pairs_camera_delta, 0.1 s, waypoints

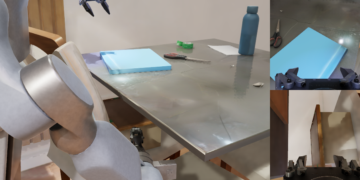R -2 155 931, -8 -23 97, 0 97 23, 58. L -137 -310 1153, 52 85 -11, -61 29 -74, 92. Camera 319, 0 -93 -36

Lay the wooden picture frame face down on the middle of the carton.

R: position x=-1 y=+1 z=-15 rotation rx=+0.0 ry=-0.3 rz=-0.5 grip=+1 | L: position x=+0 y=+1 z=+0 rotation rx=+0.1 ry=+0.0 rz=+0.1 grip=+1
